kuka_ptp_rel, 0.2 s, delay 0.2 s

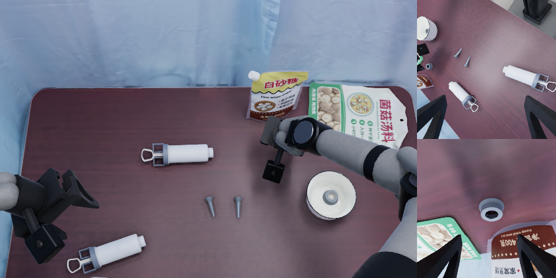R joints -56 33 -85 -75 -55 -8 -45, 484 -161 72, 32 -12 -94, 34 94 -1, 57. L joints -60 109 -69 -121 -4 -64 -48, 214 248 355, -10 -55 -83, -56 72 -41, 78. Camera 20 24 1166, 39 0 -92, 0 -100 0

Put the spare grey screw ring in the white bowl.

R: PTP_REL {A1 2.68, A2 -3.58, A3 2.06, A4 6.55, A5 -2.52, A6 -1.91, A7 2.15}
R: GRIP(57.8)
L: GRIP(78.3)
